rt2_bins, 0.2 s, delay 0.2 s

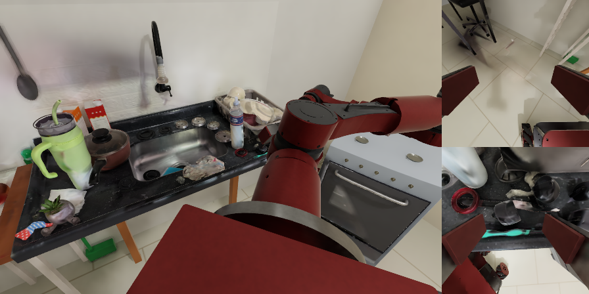R 121 -836 66, 37 -34 -87, -68 -74 0, 71. L 471 416 -129, 76 -1 -65, 0 -100 2, 92. Base. Head -69 37. Camera 52 -54 606, 28 -75 -60, -93 -36 1

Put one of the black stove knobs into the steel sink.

0 133 129 123 129 128 132 62 128 128 128 128 128 128 1 128 128 128 128 128
